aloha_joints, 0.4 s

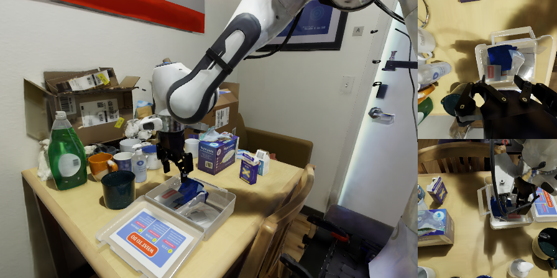R joints -7 28 18 -116 -22 141 -64, 589 96 110, 0 -8 -100, -100 1 0, 83. Camera 127 490 451, 61 -73 -32, -76 -65 5
[-0.123, 0.497, 0.309, -2.024, -0.382, 2.457, -1.117, 0.92]

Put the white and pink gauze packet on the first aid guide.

[-0.164, 0.536, 0.354, -2.003, -0.324, 2.506, -1.189, 0.92]
